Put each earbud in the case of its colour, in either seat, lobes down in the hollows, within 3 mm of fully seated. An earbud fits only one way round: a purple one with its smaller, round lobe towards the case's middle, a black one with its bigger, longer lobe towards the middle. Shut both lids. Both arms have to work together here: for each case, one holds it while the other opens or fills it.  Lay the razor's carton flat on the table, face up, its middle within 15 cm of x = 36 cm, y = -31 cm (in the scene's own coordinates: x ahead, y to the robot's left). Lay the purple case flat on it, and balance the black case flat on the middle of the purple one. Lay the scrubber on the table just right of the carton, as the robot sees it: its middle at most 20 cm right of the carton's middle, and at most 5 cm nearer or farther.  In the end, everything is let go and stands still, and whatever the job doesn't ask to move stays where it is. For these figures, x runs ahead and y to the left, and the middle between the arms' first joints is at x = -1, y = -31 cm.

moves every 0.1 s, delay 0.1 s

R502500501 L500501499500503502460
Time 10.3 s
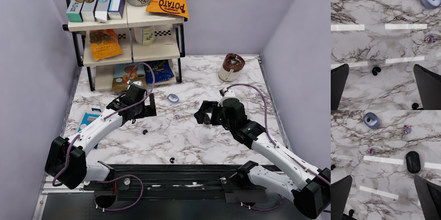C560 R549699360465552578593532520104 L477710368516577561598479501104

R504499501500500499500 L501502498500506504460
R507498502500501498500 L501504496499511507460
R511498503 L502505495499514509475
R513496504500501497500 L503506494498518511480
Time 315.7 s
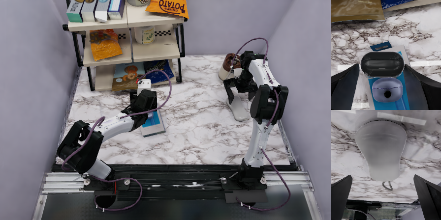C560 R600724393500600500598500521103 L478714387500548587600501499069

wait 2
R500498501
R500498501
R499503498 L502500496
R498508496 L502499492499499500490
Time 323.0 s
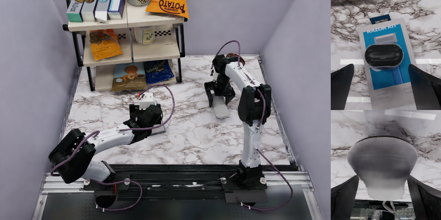C560 R568726389500600497599500514081 L480714370496549587600502503087

R463484489501513499490 L493478493499500499500
R459486488501513499490 L491478493
R466488489500512499490 L493478495
R464493488499512499490 L494479497499502498500
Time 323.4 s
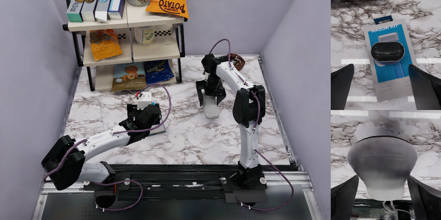C560 R556723388499600500600501508081 L478710367496550587600503503087

R465497487498513498490 L491482497497503498500
R460501487498513498490 L488483497496504498500
R467502488497511498490 L490483499497504498500
R465503487498511498490 L490485499497505498500
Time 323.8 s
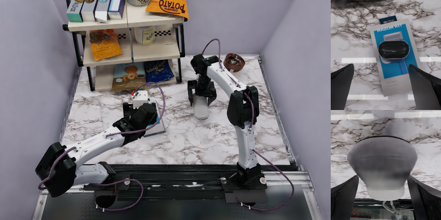C560 R543723386499600500600501501081 L474707366496551586600503503087

R465503488498511498490 L490487499496507499500
R461503487499512498490 L487487499495507499500
R468503489499510498490 L490488500496507498500
R468508487498510498490 L489488499496508498500
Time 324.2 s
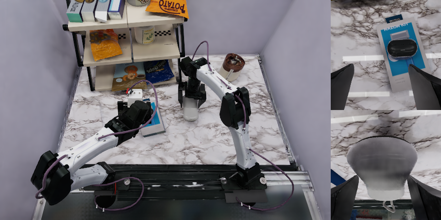C560 R531724384498600501600502495081 L468705365498554584600504500087

R469511488499510498490 L487488499496509498500
R469513489499510498490 L485488499496509498500
R479519492499509498490 L481488498495511498500
R488523496500507498490 L478490496494513498500
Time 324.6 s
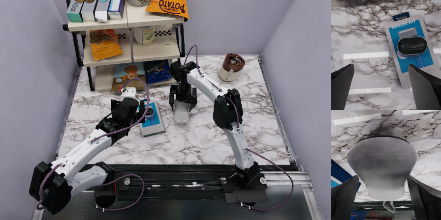C560 R522728381499600499600501490081 L462704365501558582600503496087

R498522500501506499490 L477491495494514498500
R502521500500505498490 L481491495495514498500
R504519499500504498490 L489490496496515498500
R504512500500504498490 L499491498498514498500
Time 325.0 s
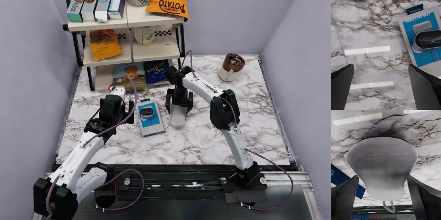C560 R520733380499600500599501489081 L451704363505563577600503492087

R505510499500504498490 L501489499499512497500
R505508498499504498490 L501488499500511497500
R506509497499504497490 L498487500501509497500
R506508497499504497490 L497486501501508497500
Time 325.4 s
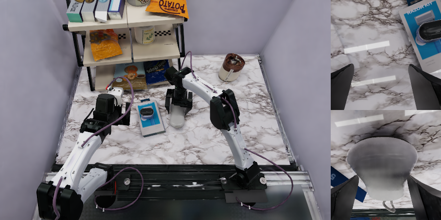C560 R519734381498600501599502489081 L449705362509567574599503485087

R507509496498503497490 L498486501502508497500
R507509496498503497490 L498486502502507497500
R507510495498503497490 L498486502502507497500
R508510495498503497490 L501486502502507497500
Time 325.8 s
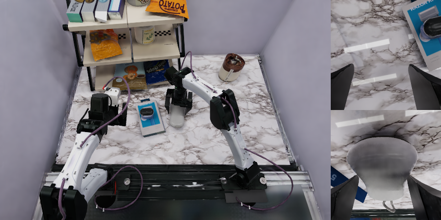C560 R519734381498600501599502489081 L446705361511568572598502483087

R508509495498503497490 L504485503503506497500
R507507496498503497490 L506486504503505496500
R506506497499503497490 L506486504503504496500
R506505497499503497490 L505486504503504496500
